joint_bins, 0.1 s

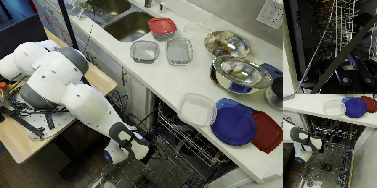R joints -8 51 18 -116 93 133 104, 262 -520 -173, 87 -16 -47, -47 5 -88, 39. Camera -112 -733 812, 42 38 -82, 67 -74 0

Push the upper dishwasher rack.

128 128 128 128 128 128 128 117
